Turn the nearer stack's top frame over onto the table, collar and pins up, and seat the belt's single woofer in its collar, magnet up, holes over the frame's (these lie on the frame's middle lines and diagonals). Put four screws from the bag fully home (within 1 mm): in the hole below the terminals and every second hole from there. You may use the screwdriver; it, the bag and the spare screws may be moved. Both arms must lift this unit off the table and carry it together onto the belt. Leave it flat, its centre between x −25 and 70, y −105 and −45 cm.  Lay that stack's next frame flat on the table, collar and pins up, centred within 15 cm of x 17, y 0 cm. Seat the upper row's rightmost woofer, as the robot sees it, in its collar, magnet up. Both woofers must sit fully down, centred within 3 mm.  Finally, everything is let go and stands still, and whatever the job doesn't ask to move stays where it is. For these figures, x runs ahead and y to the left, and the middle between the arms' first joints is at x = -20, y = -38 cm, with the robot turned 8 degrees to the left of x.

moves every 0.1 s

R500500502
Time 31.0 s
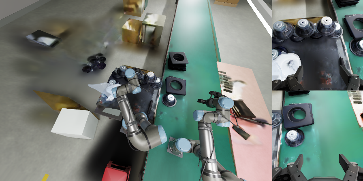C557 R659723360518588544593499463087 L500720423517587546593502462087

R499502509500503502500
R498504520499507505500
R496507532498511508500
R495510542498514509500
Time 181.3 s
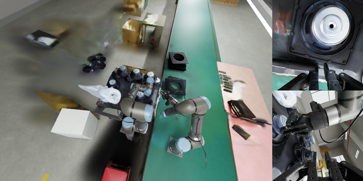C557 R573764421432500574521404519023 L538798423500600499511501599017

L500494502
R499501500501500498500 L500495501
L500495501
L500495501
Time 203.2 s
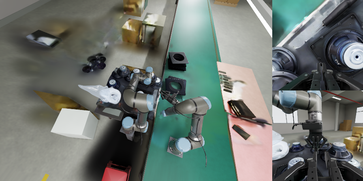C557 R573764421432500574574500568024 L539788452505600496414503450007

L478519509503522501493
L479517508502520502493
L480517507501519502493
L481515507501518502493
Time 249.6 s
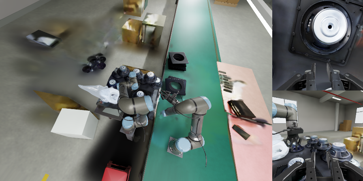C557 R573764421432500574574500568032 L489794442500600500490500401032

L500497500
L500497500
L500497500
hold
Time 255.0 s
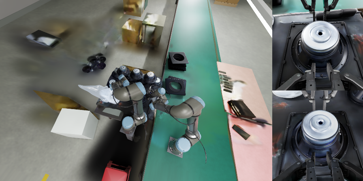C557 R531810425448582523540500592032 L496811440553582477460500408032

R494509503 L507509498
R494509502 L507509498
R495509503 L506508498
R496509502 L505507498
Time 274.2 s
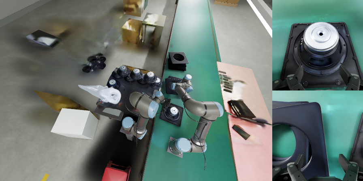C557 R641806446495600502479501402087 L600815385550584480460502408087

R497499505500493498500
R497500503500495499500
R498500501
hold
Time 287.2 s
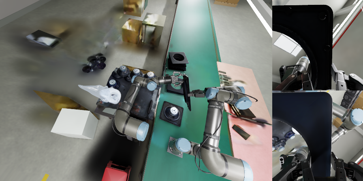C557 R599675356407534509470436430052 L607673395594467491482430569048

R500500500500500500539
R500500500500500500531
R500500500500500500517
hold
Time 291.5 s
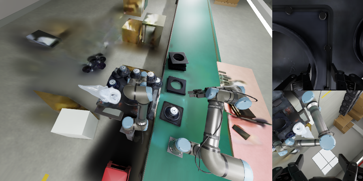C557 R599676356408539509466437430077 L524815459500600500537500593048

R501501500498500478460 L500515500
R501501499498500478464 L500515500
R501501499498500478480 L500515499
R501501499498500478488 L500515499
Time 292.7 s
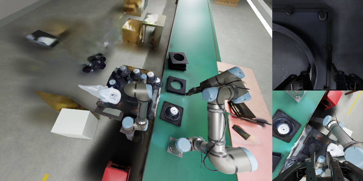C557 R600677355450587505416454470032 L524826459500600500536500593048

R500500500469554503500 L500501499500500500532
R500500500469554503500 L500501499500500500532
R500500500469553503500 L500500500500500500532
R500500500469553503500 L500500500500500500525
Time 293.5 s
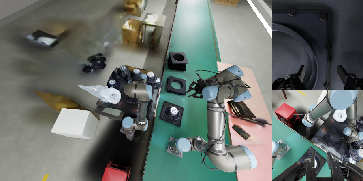C557 R600677356450586505473479594032 L524824459500600499536501593080

R501500500482531501500 L500491502
R500500500479535502500 L500490502
R501500499482532501500 L500490501
R500500499483529502500 L500491501
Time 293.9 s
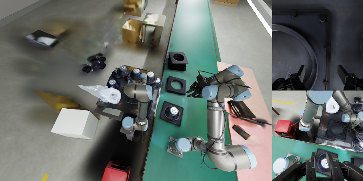C557 R600677356450587505513502599032 L524821459500600499536501593080

R501500499483529501500 L500491501
R500500500485525502500 L500492501
R500500500487523501500 L500492501501500500460
R500500500488521501500 L500493501501500500460
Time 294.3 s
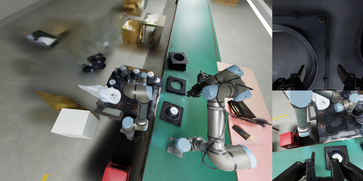C557 R600677355450587505543520588032 L524819459500600500536500593071

R500500500489519501500 L500494501500500500460
R500500500490517501500 L500495500500500500468
R500500500491516501500 L500494501500500500483
R501500500492515501500 L500495501501500500494
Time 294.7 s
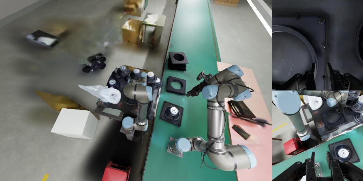C557 R600677356450587505560531574032 L524817459500600500536500593032

R501500500494511500500 L500496500
R501500500497506500500 L500496501
L500496500
L500496500
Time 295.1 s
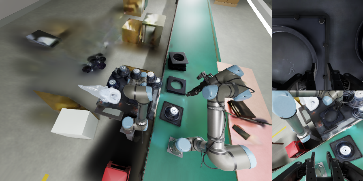C557 R600677356450587505565533568032 L524817459500600500536500593032

L500496501
L500496501
L500496501
L500495501
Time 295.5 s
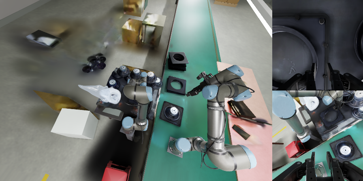C557 R600677356450587505565533568032 L524815459500600500536500593032

L500496501
L500496501
L500496501
L500496501
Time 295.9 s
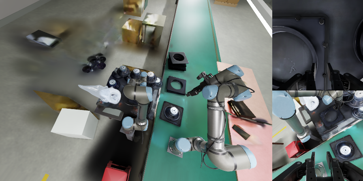C557 R600677356450587505565533568032 L524815459500600500536500593032

L500497501
hold
hold
hold
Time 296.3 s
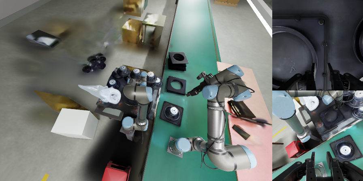C557 R600677356450587505565533568032 L524814459500600500536500593032

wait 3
L500490500
L500471500
L500462500
L500474500
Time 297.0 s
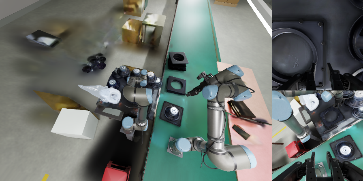C557 R600677356450587505565533568032 L524805459500600500536500593032

L500492500
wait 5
L501500502499498499500
L501499504499495499500
L502497507499492499500
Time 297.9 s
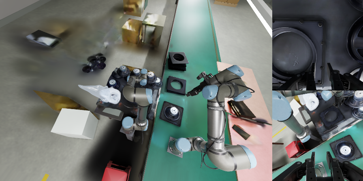C557 R600677356450587505565533568032 L524804460501600500533500594032

L502495508499490499500
L503494511498487498500
L503493513498485498500
L504492515497482498500
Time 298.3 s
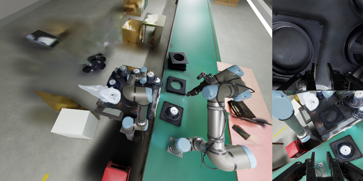C557 R600677356450587505565533568032 L525801464503600498517502598032

L504491516497480498500
L504490518496478497500
L504489519496477497500
L504488520495475497500
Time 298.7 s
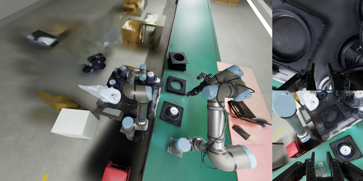C557 R600677356450587505565533568032 L526797471507600494490506599032

L504487520495473498500
L504486521494472498500
L504485522494471498500
L504485522493470497500
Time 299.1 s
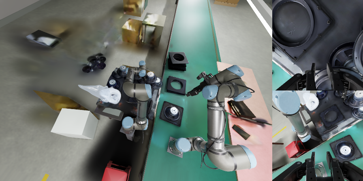C557 R600677356450587505565533568032 L528792478512599490457514589032

L504484522493468498500
L504483522492468498500
L504482522491467498500
L504482522490467498500
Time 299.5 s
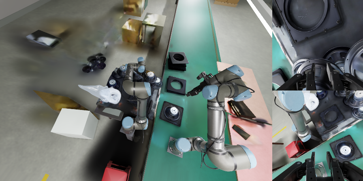C557 R600677356450587505565533568032 L529786486519597487426523563032

L504482521489467498500
L503482521489467499500
L503482520489467499500
L503482520488467500500
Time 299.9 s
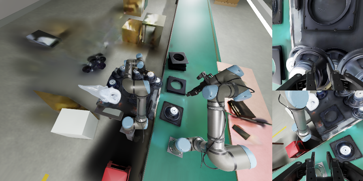C557 R600677356450587505565533568032 L531779494527595483408530524032

L503482519487468499500
L502482518487468499500
L502482517487468499500
L502482516487469500500
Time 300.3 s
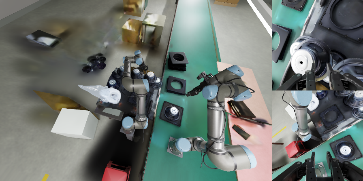C557 R600677356450587505565533568032 L532773500535592480407531481032

L501482515487471500500
L501483514487472500500
L501483513486473500500
L501484513486474500500
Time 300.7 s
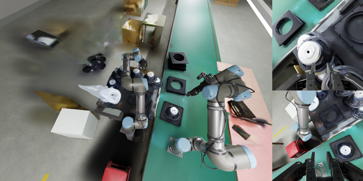C557 R600677356450587505565533568032 L532766505542588478420525445032

L501485511487475500500
L501487510488477500500
L501487509488479500500
L500488509489481500500
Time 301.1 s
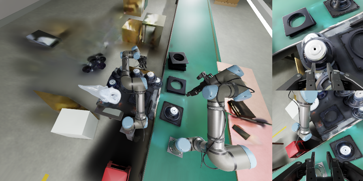C557 R600677356450587505565533568032 L532761509548585478439514422032

L500489508490482500500
L500491506491484501500
L500492505492487500500
L500494504493489500500
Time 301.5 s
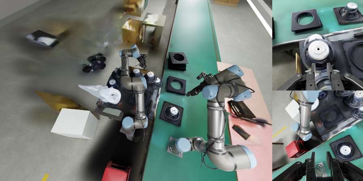C557 R600677356450587505565533568032 L532758511551583478455504411032

L500495504494491500500
L500496503496493500500
L500498502498496500500
hold
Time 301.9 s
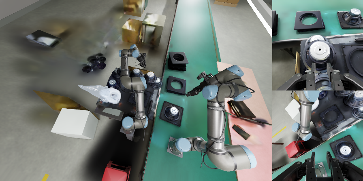C557 R600677356450587505565533568032 L532757512553582478462500408032

hold
hold
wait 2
L500508501
L500533504
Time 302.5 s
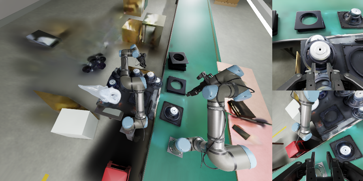C557 R600677356450587505565533568032 L532758512553582479462500407032

L500563505
L500582502
L500581497
L500560494
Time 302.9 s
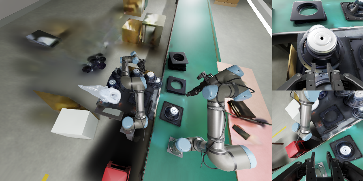C557 R600677356450587505565533568032 L532781513553582479462501407032

L500530496
L500510499
L500502501
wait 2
L500502500
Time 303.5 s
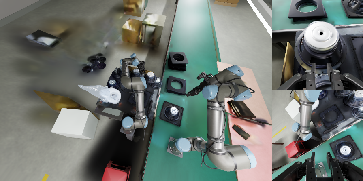C557 R600677356450587505565533568032 L532788512553582479462500407032

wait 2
R499501507
R496505526501499500500
R492511554503497500500
R488519583505495500500
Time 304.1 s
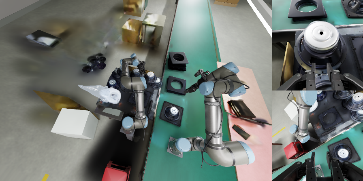C557 R599678363450587506565533569032 L532789512553582478462500407032

R484530607507494500500
R480543626508493500500
R476558637509492500500
R484542591506494500500
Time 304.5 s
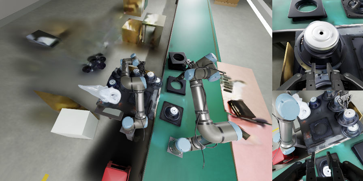C557 R592695411450586510558525578032 L532789512553582478462500407032

R482553593506494500500
R479568603508494500500
R481562591506495500500
R480570585507494500500
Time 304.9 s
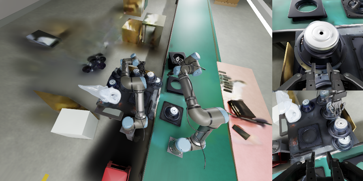C557 R586715443449585514553518583032 L532789512553582478462500407032

R478584589508493500500
R480577579507494500500
R481580569506495499500
R480587566506494499500
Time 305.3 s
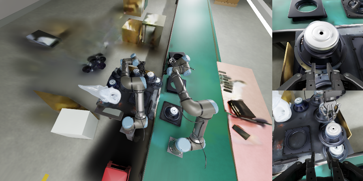C557 R579743470448584518547510588032 L532789512553582478462500407032

R475619581508492499500
R478610563507493500500
R482593547507495500500
R486573532505496500500
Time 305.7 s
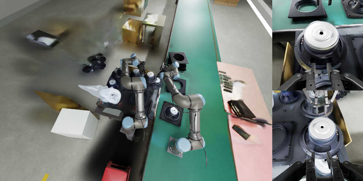C557 R572781493447582521540502592032 L532789512553582478462500407032

R491546519503497500500
R496520508
R497506502
hold
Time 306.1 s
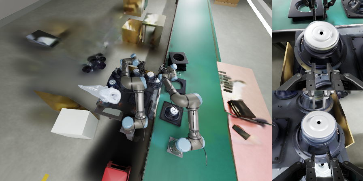C557 R571789496447582521538500593032 L532789512553582478462500407032

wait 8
R497504500 L503504498
R494508500 L507509495
R492510501 L508511494
R494510501 L509508495
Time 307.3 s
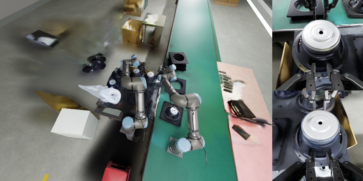C557 R569791496447582521538500593032 L534792511553582478462500407032

R494509502 L507507496
R495507502 L507507496
R495508502 L506506497
R496506502 L506504498
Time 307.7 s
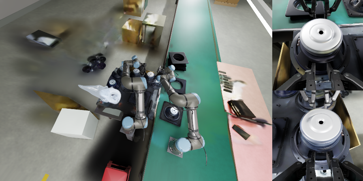C557 R567794497447582521538501593032 L536795510553582478462500407032

R496506503 L506505498
R496506503 L506506497
R496506503 L506506497
R497504501 L504505498
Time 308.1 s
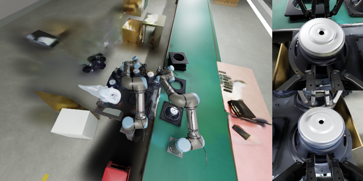C557 R565797497447582521538501593032 L538797509553582478462500407032

L502502499
hold
R499498501 L503499499
R498497502 L504498498
R498494502 L504495498
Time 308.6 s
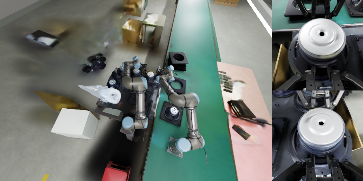C557 R565797498447582521538500593032 L539797509553582478462500407032

R499493501 L502492499
R500490499 L501489499
R500488499 L502487499
R502486498 L503487497
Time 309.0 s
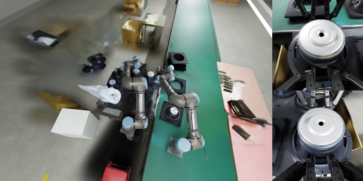C557 R565795497447582521538501593032 L539795508553582478462500407032

R503486497 L504487496
R502488498 L504490497
R501492499 L503494498
R500495501 L502497499
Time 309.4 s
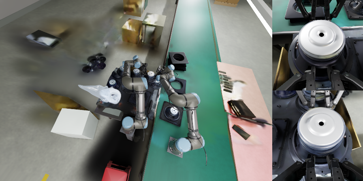C557 R565793497447582521538501593032 L539793507553582478462500407032

R500495501 L502497499
R500495501 L502497499
R500495501 L502498499
R500495501 L502498499
R500495501 L502498499
R500495501 L502498499
R500495501 L502498499
R500495501 L502498499
R500495501 L502498499
R500495501 L502498499
R500495501 L502498499
R500495501 L502498499
R498495495 L500499494
R497495489 L498499488
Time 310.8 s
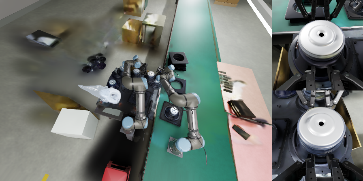C557 R565793496447582521538501593032 L539793506553582478462500407032

R495495485 L496499483
R493495485 L495499484
R493496485 L495499484
R493495485 L495499484
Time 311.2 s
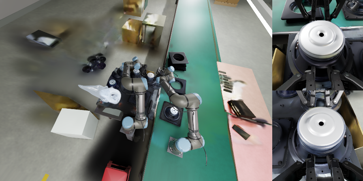C557 R564794490447582521538501593032 L538793501553582478462500407032

R493494485 L495499484
R495494489 L497499488
R495495489 L497500488
R495495489 L496499487
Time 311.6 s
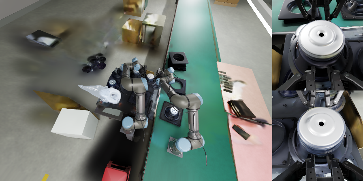C557 R562794485447582521538501593032 L536793496553582478462500407032

R493496485 L495500484
R493495485 L495499484
R493495485501500500500 L495500484
R494495485 L495500484
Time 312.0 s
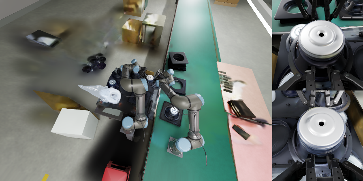C557 R560794479447582521538501593032 L535794490553582478462500407032

R494495485 L495500484499501499500
R495495490 L497499488
R495495490 L496499488
R495496489 L496499487
